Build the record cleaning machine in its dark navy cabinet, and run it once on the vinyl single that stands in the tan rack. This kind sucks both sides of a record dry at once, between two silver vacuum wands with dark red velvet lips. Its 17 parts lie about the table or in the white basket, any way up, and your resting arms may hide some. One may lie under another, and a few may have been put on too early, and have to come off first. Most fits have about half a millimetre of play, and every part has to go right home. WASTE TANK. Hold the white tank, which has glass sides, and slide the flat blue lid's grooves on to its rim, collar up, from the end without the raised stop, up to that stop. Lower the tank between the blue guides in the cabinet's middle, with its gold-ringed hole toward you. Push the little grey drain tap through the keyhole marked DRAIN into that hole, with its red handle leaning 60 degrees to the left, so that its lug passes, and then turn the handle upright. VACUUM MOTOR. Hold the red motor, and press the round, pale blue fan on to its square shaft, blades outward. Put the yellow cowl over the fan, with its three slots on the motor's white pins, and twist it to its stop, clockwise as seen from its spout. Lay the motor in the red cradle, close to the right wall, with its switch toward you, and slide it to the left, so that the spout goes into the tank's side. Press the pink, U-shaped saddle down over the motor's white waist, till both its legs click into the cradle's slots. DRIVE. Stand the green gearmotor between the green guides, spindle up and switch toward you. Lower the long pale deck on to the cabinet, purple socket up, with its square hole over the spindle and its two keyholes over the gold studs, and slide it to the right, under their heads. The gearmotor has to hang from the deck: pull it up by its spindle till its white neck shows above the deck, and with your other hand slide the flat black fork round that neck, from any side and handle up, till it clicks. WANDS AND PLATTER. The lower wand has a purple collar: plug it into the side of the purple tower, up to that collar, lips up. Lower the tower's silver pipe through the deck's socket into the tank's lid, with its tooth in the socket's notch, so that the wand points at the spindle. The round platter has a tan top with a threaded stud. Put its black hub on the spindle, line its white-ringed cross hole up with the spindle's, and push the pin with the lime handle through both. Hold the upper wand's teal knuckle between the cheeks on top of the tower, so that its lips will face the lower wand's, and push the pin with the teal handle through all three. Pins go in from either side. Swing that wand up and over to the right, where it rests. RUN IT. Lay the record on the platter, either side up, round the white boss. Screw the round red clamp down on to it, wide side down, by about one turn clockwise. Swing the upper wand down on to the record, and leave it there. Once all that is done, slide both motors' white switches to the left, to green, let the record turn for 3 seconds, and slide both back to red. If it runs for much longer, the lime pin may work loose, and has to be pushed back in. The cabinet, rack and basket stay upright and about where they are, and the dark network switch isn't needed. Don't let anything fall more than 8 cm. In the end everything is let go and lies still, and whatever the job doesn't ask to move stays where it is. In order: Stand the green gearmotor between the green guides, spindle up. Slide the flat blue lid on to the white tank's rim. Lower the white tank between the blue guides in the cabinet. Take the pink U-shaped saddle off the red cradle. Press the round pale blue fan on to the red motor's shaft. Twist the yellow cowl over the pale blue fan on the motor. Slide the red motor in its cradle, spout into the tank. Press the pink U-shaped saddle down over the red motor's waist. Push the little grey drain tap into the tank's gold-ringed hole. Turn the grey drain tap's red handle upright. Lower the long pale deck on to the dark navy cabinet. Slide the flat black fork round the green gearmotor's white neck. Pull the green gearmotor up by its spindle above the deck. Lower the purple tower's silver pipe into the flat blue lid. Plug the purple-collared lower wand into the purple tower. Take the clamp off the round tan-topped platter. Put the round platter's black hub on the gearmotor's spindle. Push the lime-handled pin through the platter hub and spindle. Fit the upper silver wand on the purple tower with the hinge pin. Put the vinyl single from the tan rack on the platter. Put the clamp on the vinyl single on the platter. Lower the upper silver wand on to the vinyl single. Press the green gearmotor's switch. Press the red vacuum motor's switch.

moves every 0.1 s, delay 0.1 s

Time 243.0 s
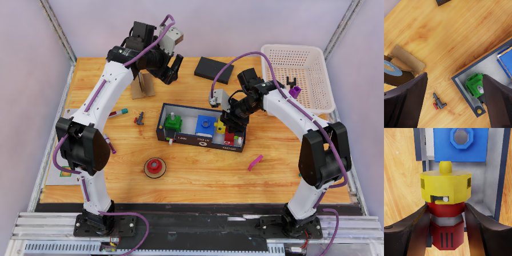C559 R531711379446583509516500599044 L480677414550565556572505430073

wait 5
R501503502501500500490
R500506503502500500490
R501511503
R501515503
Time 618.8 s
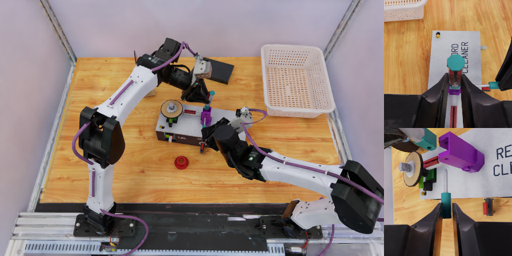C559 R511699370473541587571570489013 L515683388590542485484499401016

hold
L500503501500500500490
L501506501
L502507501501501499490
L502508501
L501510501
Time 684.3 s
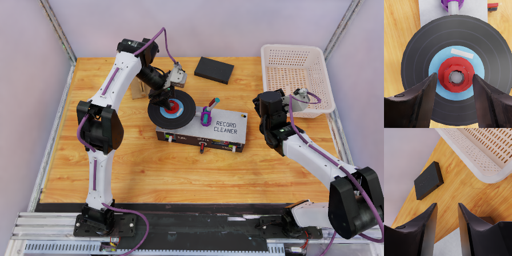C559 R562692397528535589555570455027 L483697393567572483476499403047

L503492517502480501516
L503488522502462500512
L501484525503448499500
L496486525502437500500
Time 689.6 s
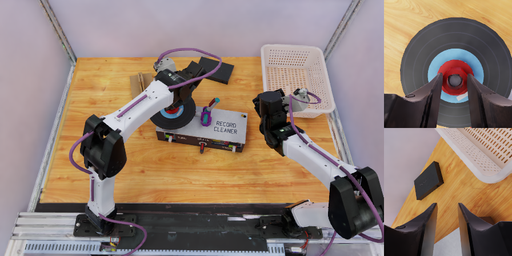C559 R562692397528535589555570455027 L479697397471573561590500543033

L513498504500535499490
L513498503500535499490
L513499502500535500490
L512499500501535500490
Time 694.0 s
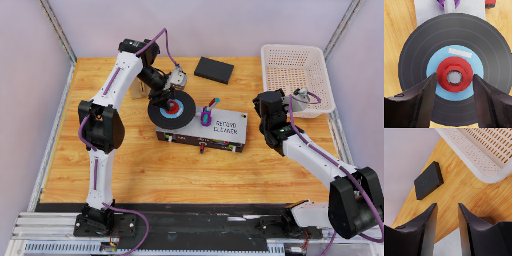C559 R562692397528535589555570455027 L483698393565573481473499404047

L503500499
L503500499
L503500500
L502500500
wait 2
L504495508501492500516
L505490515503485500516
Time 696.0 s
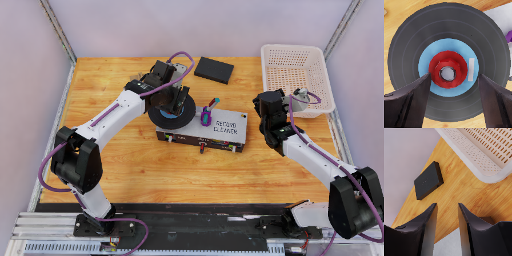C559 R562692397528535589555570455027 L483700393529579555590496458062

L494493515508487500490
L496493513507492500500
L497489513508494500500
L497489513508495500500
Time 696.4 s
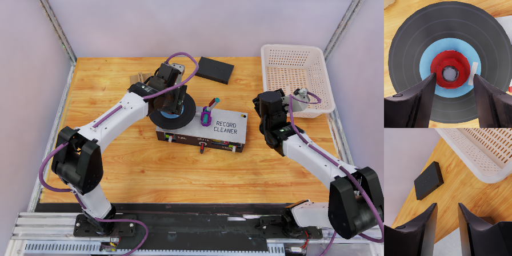C559 R562692397528535589555570455027 L482701393522578558595496469050

L497489513508496501500
L497490512507496501500
L498490511506497501500
L499492508505498500500
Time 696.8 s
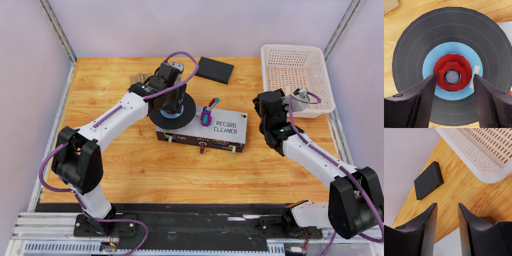C559 R562692397528535589555570455027 L482700395520576561596498471050

L500493505503499500500
L501495503
L501496501
L501496500
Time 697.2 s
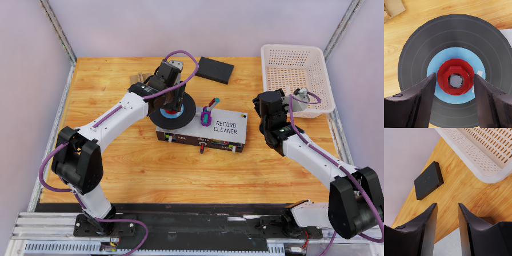C559 R562692397528535589555570455027 L481699397518575564596499473050

L501497500
L501497500
L501497500
L501497500
L501497500
L501497500
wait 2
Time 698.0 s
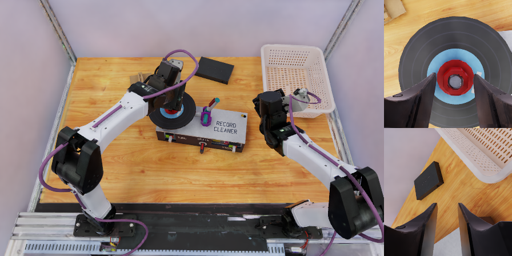C559 R562692397528535589555570455027 L482698397519574565596499473050

L500501498
L500502498
L500502498
L500502498
L500501498
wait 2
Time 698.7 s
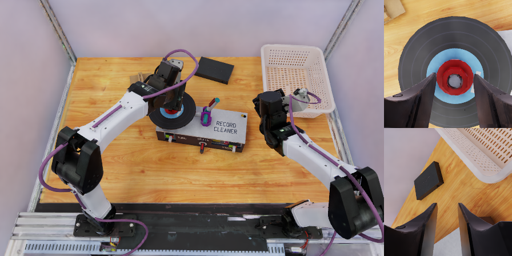C559 R562692397528535589555570455027 L482698397519574564596499473050

L500501500500500500460
L500500500500500500460
L500500500500500500460
L500500500500500500468
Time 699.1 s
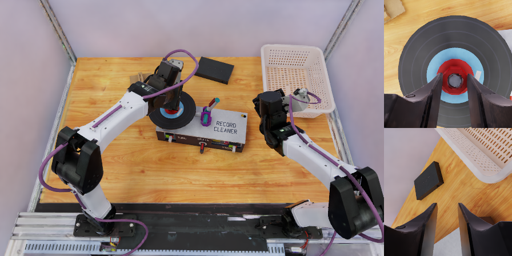C559 R562692397528535589555570455027 L482698397519574564596499473032

L500500500501500500468
L500500500500500500468
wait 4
L504500498501512500490
L508500496501524500490
L508500496501532500490
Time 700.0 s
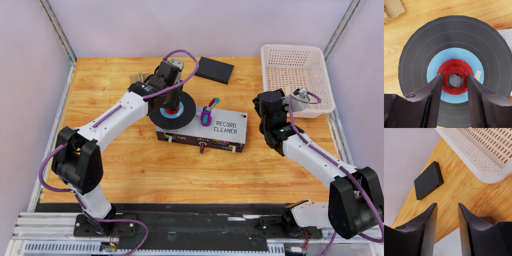C559 R562692397528535589555570455027 L482698397520575563595500470033

L509501495501535499490
L508502493501536498490
L508502492501536498490
L508502491501537499490
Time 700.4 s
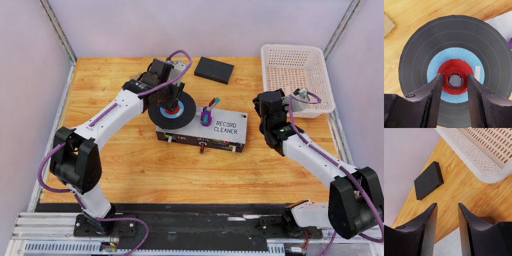C559 R562692397528535589555570455027 L483698396536575556585499447033

L500500500500500500490
L500500500500500500490
L499500501500497500490
hold
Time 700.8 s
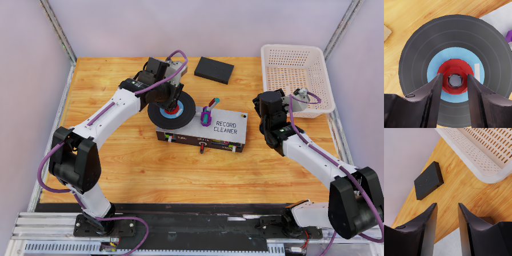C559 R562692397528535589555570455027 L482698396541575553580498440033

hold
L499500501500501500526
L499500501500501500526
L499500501500501500525
hold
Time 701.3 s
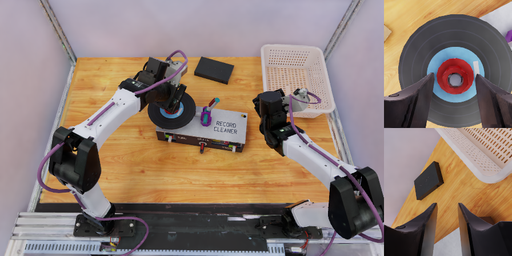C559 R562692397528535589555570455027 L482698396541575552580498440056

hold
hold
hold
hold
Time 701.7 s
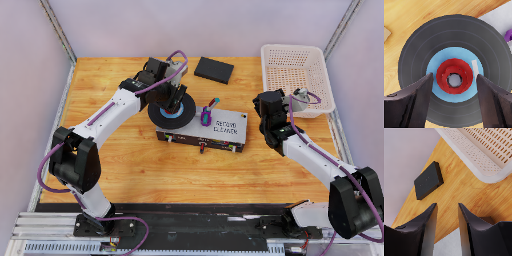C559 R562692397528535589555570455027 L483698396541575552579498439058

hold
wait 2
R491502498497490496517 L497498497
R483505495493480493517 L495496494
R472503491491463487518 L489490491
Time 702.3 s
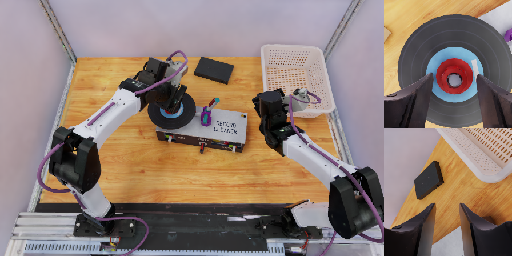C559 R562692397528535589555570455031 L483698396541575552579498439058

R466499487490451483507 L484484489499499501500
R462491484494441480505 L475481493499496501500
R458486482498436479500 L470481497499494501500
R455480483505433480500 L463479505499491500500
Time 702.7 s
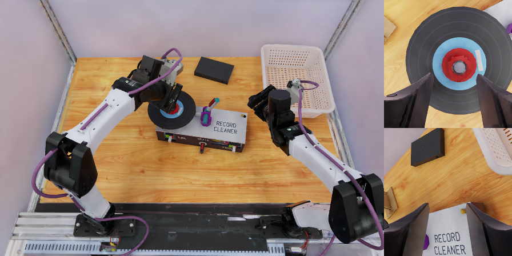C559 R555694395497543590577558475049 L478694394540575553581498441058

R455476482511432482500 L458478509499489500500
R456476481518432484500 L452478514500487500500
R457479481522432485500 L448479517501485500500
R458482481527434488500 L445491518501484500500
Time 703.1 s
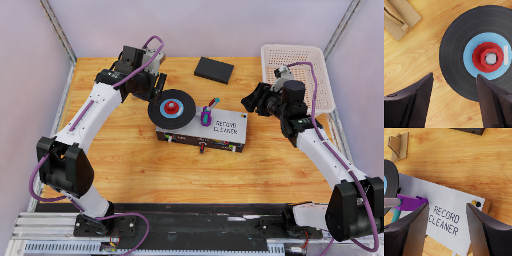C559 R546688392454540579585546526049 L464687399533575558588498452058

R459480480531436491500 L444500519501484500500
R462479480535440496500 L454509514500487500500
R465476481538443500500 L465514511499490500500
R470477485537449504500 L483514506499495500500
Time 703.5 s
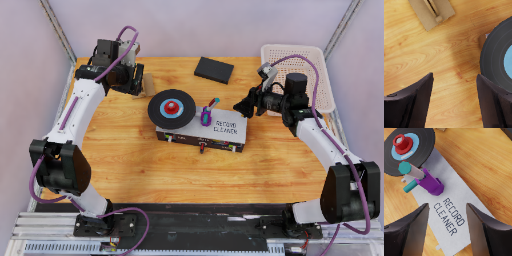C559 R537687388420531551559529575049 L447685404523574563594499467058

R474477488536455506500 L494514503
R481481491528467506500 L499515501
R486485494520477505500 L500514501
R491487495514485504500 L500514501
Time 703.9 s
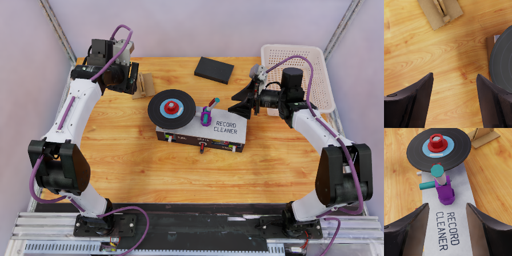C559 R530685386405518525527510596049 L444686405521573564595499470058

R494488497510490503500 L500512501
R496489497507493503500 L500508501
R497490497505494503500 L500504502
R497491497505495502500 L500504501
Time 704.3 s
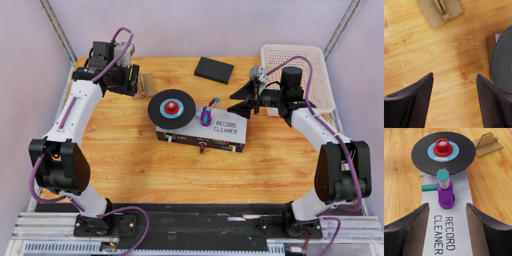C559 R529684386403515521521504598049 L444688405521574564595499470058

R497493497504495502500 L500503500
R498494497503496502500 L500502500
R499495499502497501500
R499497500
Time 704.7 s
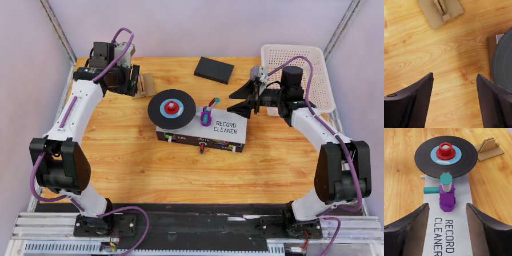C559 R529682385402513518518501598049 L444689405521574564595499470058

hold
hold
R501504499
R501504499
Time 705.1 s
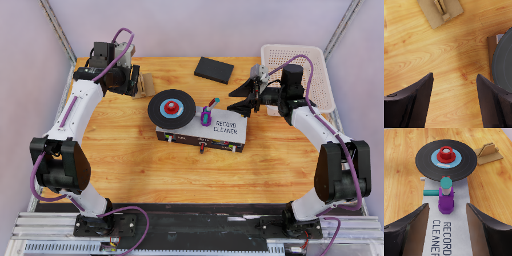C559 R528681385402512516516499599049 L444689405521574563595499470058

R500503499
R500503499
R500503499
R501502500
hold
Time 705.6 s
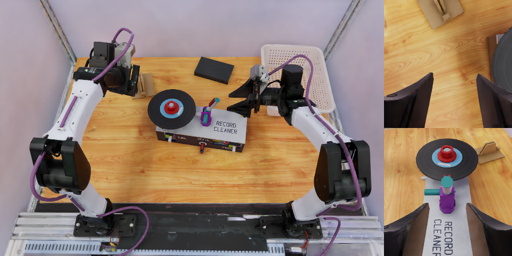C559 R528681385402513516516500599049 L444689405521574563595499470058

hold
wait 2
R493501505501502500500
R486502508501503500500
R487501509501503501500
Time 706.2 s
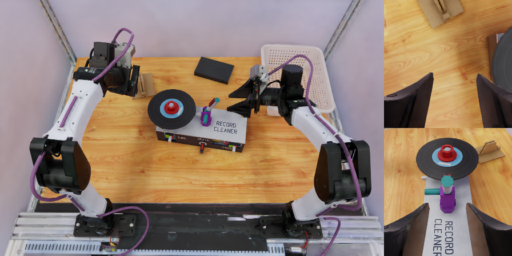C559 R528681385402513516517500599049 L444689405521575563595499470058

R483502506
R484502504
R485502503
R486504502
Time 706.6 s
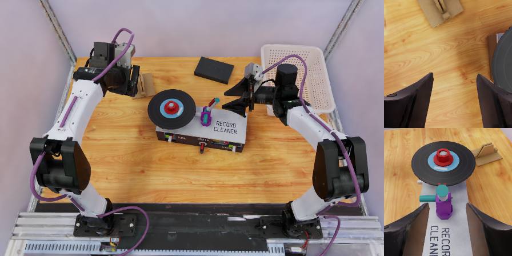C559 R524682387402512518518499598049 L444689405521575563595499470058

R490505501
R491505500
R490505499499500500500
R489506498
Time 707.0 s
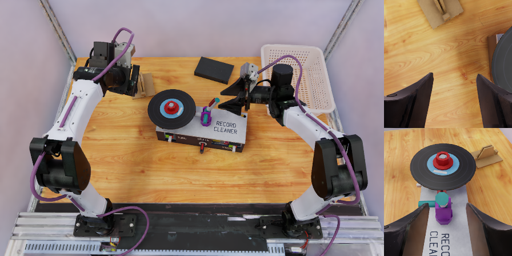C559 R521682388402512518518499598049 L444689405521574563595499470058

R489507498
R492505499
R495502499
R497501500
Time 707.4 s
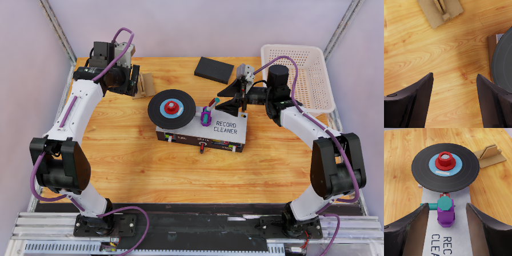C559 R519683387402513517517500598049 L444689405521574563595499470058

R497502499
R497502499
R497502499
R497502499
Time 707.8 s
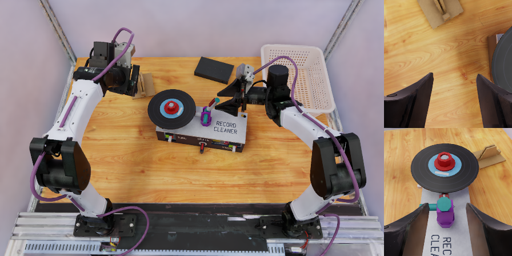C559 R519683388402513518518499598049 L444689405521574563595499470058

R498502499
hold
hold
hold
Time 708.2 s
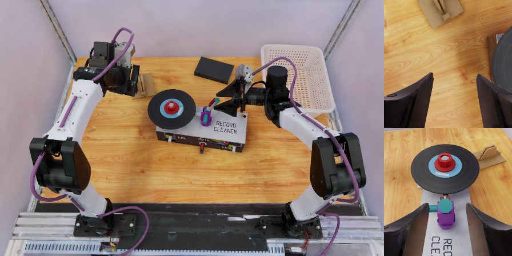C559 R518683387402512518518500598049 L444689405521574563595499470058

R500501499499499500460
R500501499499499500460
R500501499499499500461
R500500499500499500484
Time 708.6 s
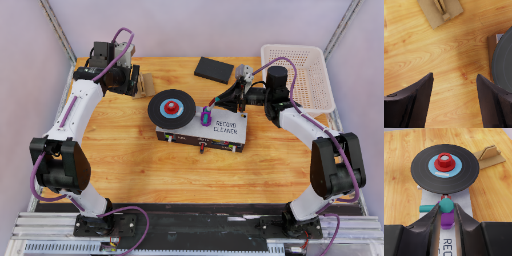C559 R518683387402512518518500598016 L444689405521574563595499470058

R500500499500499500484
R500500499500499500484
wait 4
R498505499497500495506
R496510499494501491500
R491509500493502486500
